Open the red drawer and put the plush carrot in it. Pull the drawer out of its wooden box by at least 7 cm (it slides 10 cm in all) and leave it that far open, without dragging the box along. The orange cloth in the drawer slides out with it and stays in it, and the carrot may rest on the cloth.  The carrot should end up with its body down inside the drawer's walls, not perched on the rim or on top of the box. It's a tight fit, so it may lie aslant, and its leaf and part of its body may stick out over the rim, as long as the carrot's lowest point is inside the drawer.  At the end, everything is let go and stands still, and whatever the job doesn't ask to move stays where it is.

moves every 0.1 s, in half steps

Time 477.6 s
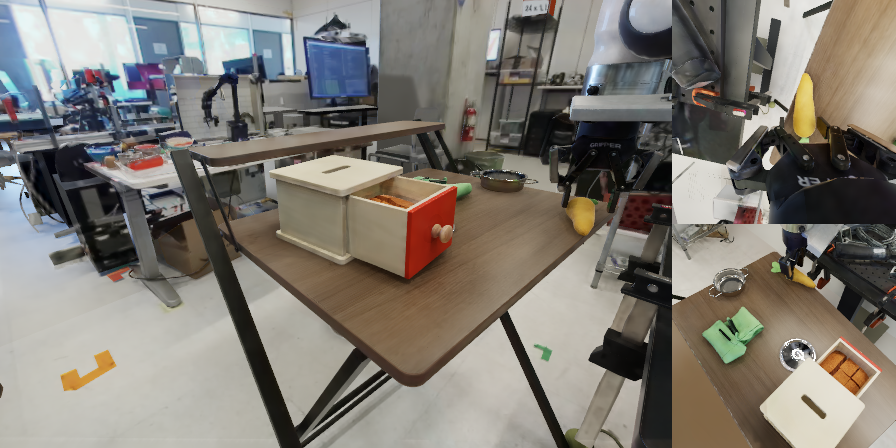C523 R607554388502600498413502550061e634396328

R494524514
R494520514
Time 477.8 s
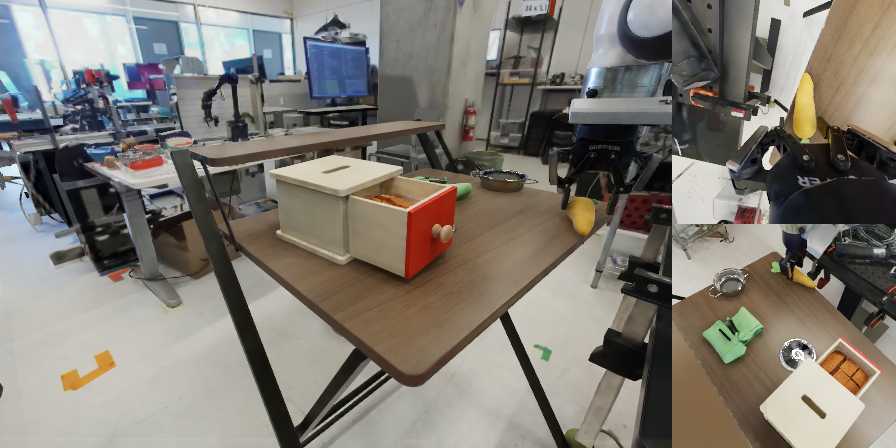C523 R607554388502600498413502550061e634396329

R494516514
R494516514
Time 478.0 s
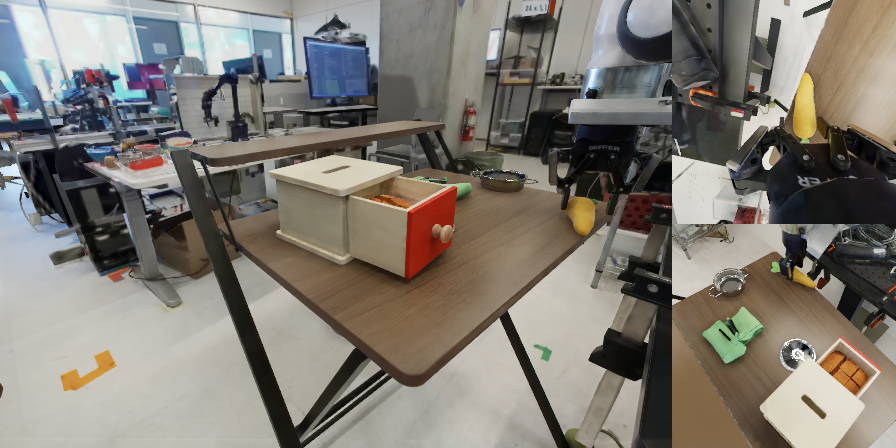C523 R607554388502600498413502550061e634396329

R493516512
R496516511
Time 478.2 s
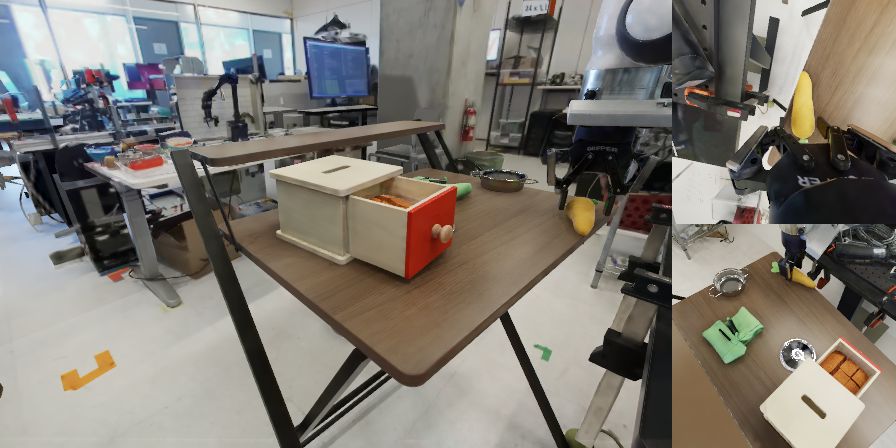C523 R606555389501600499413501550061e634397330

R497512508
R498506505
